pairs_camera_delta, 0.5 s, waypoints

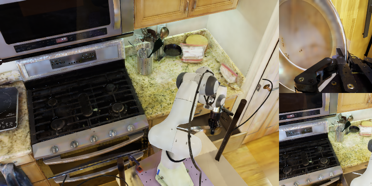R 506 273 1933, -9 93 34, 28 35 -89, 8. Camera 1556, 0 -65 -76

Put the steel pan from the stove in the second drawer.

position x=-16 y=+70 z=+172 rotation rx=+24.8 ry=+0.0 rz=+2.7 grip=-8
